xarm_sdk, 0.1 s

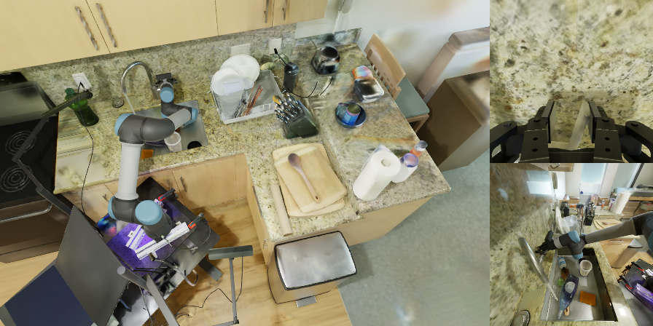R 674 607 135, 53 73 -43, 81 -59 0, 30. Camera -133 -725 1592, 39 32 -86, 64 -77 0
arm.set_servo_cartesian([674.2, 607.0, 135.5, 179.8, -64.7, 54.4])
arm.set_gripper_position(297)

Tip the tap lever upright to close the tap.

arm.set_servo_cartesian([665.5, 613.3, 137.5, 180.0, -64.8, 54.4])
arm.set_gripper_position(300)
